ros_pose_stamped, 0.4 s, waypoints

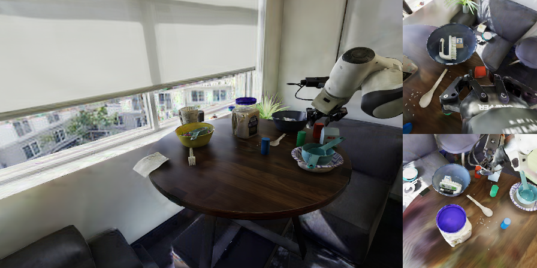R 533 -254 68, 35 -51 -79, -83 -55 -1, 50. Camera 295 642 374, 68 -63 -37, -70 -71 -7
pose: {position: {x: 0.5331, y: -0.2543, z: 0.0676}, orientation: {x: 0.832, y: -0.447, z: 0.290, w: 0.152}}
gripper: {position: 0.0501}

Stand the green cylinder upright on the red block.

pose: {position: {x: 0.5257, y: -0.1912, z: 0.1343}, orientation: {x: 0.823, y: -0.516, z: 0.204, w: 0.122}}
